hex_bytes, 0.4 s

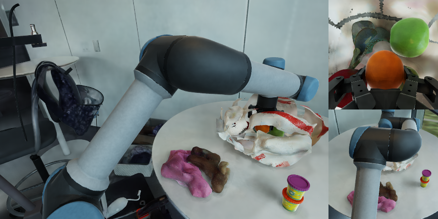R 413 462 700, 0 100 0, 78 0 -62, 57. Camera 546, -4 44 90, 100 9 0

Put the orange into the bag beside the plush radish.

7FB7FD959800800800CAE
